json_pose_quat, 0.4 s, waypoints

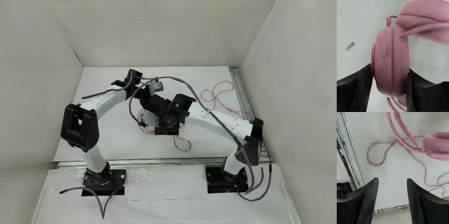R 185 -30 200, 20 19 -96, 98 -1 20, 45. L 361 63 135, 18 -69 -70, -96 -28 4, 45. Camera -121 -4 857, 51 -2 -86, -2 -100 0
{"right": {"position": [0.185, -0.030, 0.200], "rotation": [0.003, 0.695, 0.705, 0.141], "gripper": 0.045}, "left": {"position": [0.361, 0.063, 0.135], "rotation": [0.247, 0.743, -0.545, 0.300], "gripper": 0.045}}

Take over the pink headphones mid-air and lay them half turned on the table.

{"right": {"position": [0.176, -0.070, 0.205], "rotation": [0.009, 0.759, 0.632, 0.158], "gripper": 0.052}, "left": {"position": [0.391, 0.098, 0.137], "rotation": [0.206, 0.835, -0.367, 0.355], "gripper": 0.000}}
